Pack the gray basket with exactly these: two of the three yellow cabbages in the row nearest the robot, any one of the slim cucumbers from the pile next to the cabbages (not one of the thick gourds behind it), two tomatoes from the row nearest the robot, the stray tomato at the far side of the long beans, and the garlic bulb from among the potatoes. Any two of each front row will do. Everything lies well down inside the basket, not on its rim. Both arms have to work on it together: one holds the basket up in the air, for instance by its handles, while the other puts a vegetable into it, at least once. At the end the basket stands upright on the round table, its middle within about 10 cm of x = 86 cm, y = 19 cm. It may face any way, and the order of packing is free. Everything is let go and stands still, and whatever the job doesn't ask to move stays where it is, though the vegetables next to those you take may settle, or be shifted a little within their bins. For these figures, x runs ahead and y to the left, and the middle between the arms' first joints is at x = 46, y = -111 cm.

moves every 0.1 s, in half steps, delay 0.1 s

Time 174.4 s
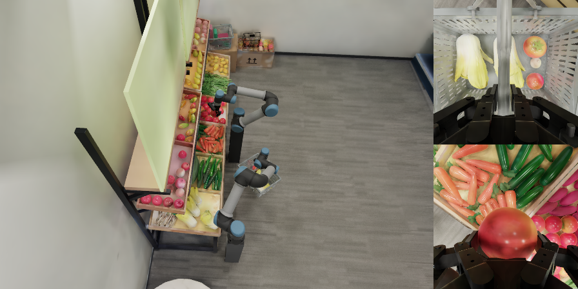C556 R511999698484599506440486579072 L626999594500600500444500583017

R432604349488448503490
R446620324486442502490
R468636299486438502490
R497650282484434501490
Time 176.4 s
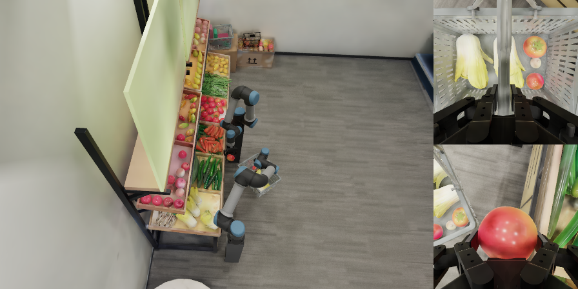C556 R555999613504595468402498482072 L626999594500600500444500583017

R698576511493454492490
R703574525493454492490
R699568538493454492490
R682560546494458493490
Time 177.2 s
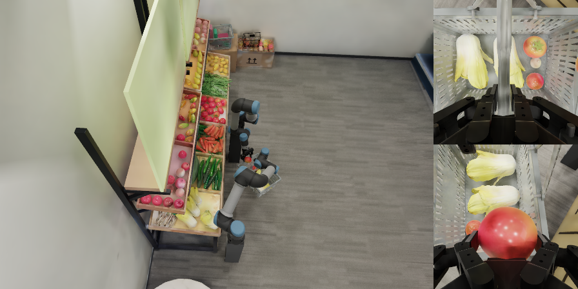C556 R598999618521592467414502450072 L626999594500600500444500583017

R534510516501492498490
R519506511
R512504508
R508502506
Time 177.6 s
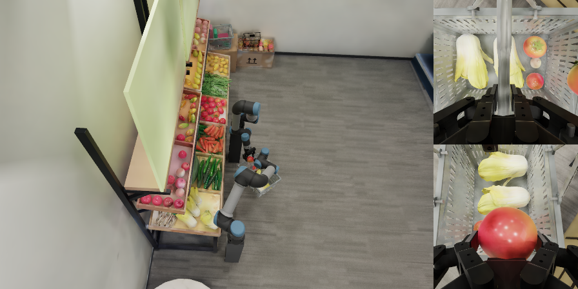C556 R603999620524592468416502446072 L626999594500600500444500583017

R506502505
R505500504
hold
hold
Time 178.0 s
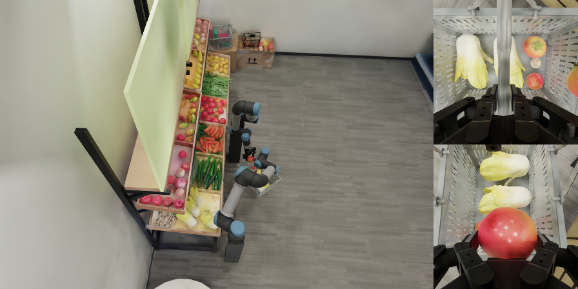C556 R604999620524592468416503446072 L626999594500600500444500583017

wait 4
R501516494502498501490
R510562487513496501490
R526628481527490504490
R543696483540486508490
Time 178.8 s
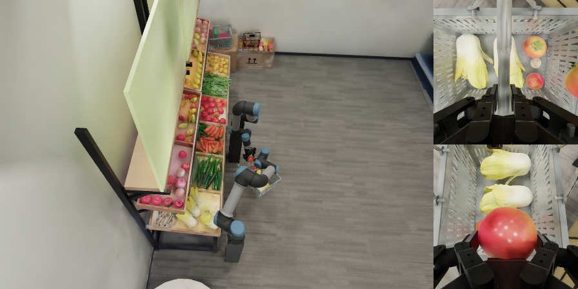C556 R604999620524592470416504445072 L626999594500600500444500583017

R558744494549482512490
R550704502541484511490
R550702515539484512490
R541664521531486510490
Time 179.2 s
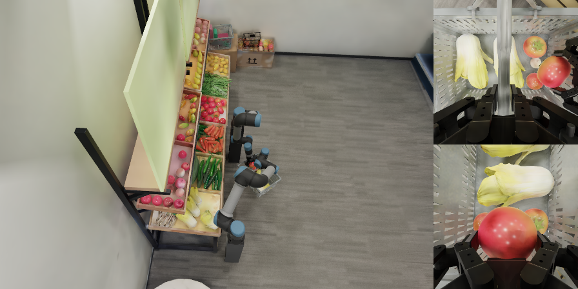C556 R610999618522597488420510441072 L626999594500600500444500583017

R529618518523490507490
R517576515515494505490
R509542509508498502490
R504522506
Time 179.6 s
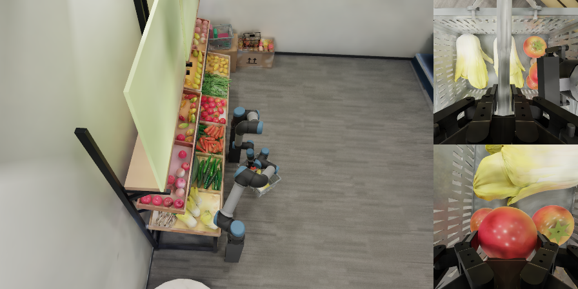C556 R614999620519598499422514439072 L626999594500600500444500583017

R503512504
R501508503
R502504501
hold
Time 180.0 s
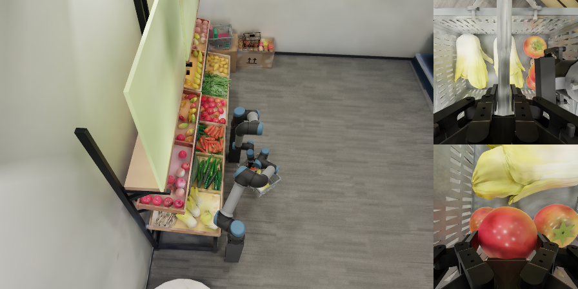C556 R614999621519598500422515439072 L626999594500600500444500583017

hold
R500500500500498500514
R500498500500498500513
R500498500500500500513
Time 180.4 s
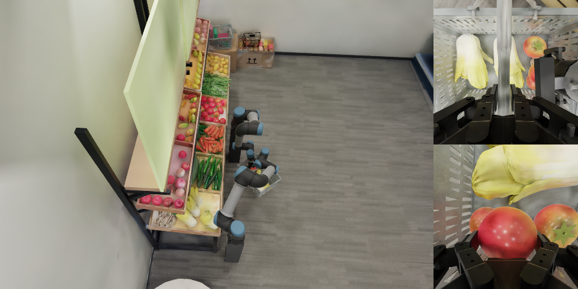C556 R614999621519598500422515439072 L626999594500600500444500583017

R500498500500500500513
R500498500500500500512
hold
hold
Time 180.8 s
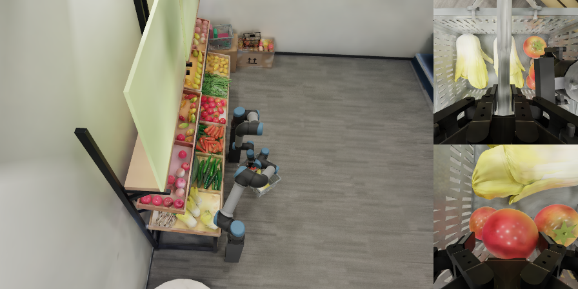C556 R614999621519598500422515439085 L626999594500600500444500583017

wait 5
R494476499
R488454501
R477408502492502498500
R468368503486504496500
R459338503477510493500
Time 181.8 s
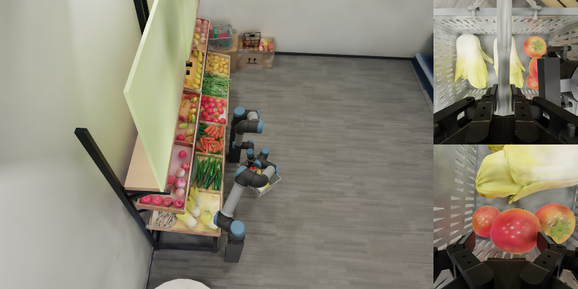C556 R613999621519598499422514439085 L626999594500600500444500583017

R453320502469514490500
R462360502475512493500
R456358504473516492500
R451354506472520493500
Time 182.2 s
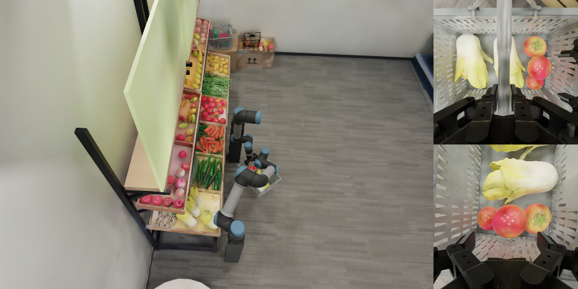C556 R608999621522597488420511441085 L626999594500600500444500583017

R432344512475530497462
R415338520479540501462
R427376519488534503462
R417384527495542506490
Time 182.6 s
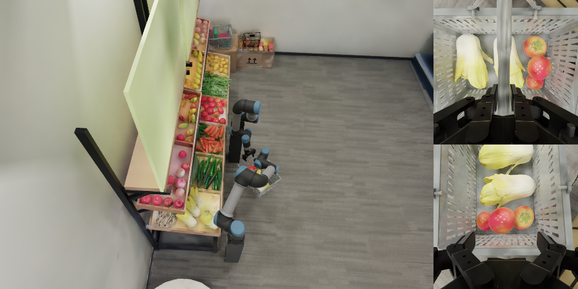C556 R601999622521595476414506449079 L626999594500600500444500583017

R404390534502548510474
R390384541507556514489
R379378547510562516500
R368372546508564517500
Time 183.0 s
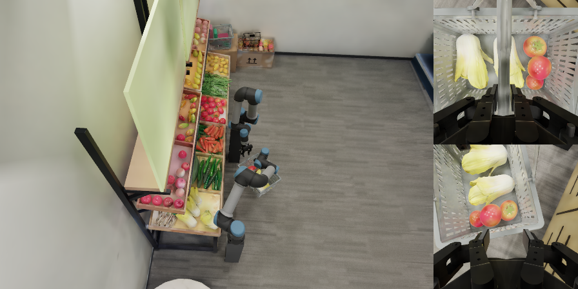C556 R590999626513595472406503466047 L626999594500600500444500583017

R397402535505550513500
R392398533502550514500
R385394523497548516500
R371382516491550520500
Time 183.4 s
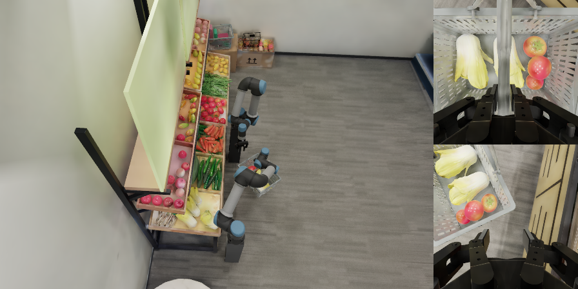C556 R577999630501596473401497488047 L626999594500600500444500583017

R393406511492538516500
R385400505487538518500
R377396502483538521500
R363384500480542524500
